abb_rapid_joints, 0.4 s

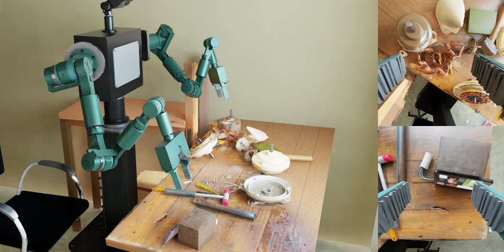R joints -74 65 110 -120 26 123 12, 465 -421 189, 31 1 -95, -5 -100 -3, 74. L joints 32 102 -115 -121 53 143 4, 363 474 259, 30 0 -95, 61 -77 19, 80. Camera 943 -1675 890, -32 88 -34, 94 34 0
T_ROB_R: MoveAbsJ [-74.1,64.8,109.7,-119.6,25.6,122.7,12.2], vmax, fine, tool0;
T_ROB_R: g_MoveTo 74.4;
T_ROB_L: MoveAbsJ [31.6,101.8,-114.9,-120.9,52.6,143.5,4.2], vmax, fine, tool0;
T_ROB_L: g_MoveTo 80.0;

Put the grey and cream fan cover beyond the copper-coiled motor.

T_ROB_R: MoveAbsJ [-68.5,76.1,99.8,-110.4,11.0,109.0,21.9], vmax, fine, tool0;
T_ROB_R: g_MoveTo 57.7;
